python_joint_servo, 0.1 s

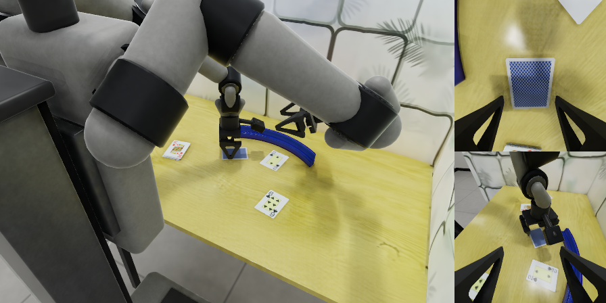R joints -36 51 -47 -69 40 -29 -85, 438 -177 182, -18 90 -40, 98 19 0, 79. L joints -65 -14 -111 -37 81 45 -16, 433 -15 22, -1 -1 -100, -87 -50 2, 75. Camera -262 -383 644, 68 37 -63, 48 -88 0
right.servo_j([-0.634, 0.894, -0.812, -1.212, 0.698, -0.499, -1.482])
right.gripper.move(0.079)
left.servo_j([-1.127, -0.249, -1.941, -0.654, 1.413, 0.790, -0.283])
left.gripper.move(0.075)

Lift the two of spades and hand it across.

right.servo_j([-0.741, 0.869, -0.874, -1.232, 0.484, -0.438, -1.429])
right.gripper.move(0.080)
left.servo_j([-1.184, -0.237, -1.936, -0.678, 1.428, 0.807, -0.304])
left.gripper.move(0.076)
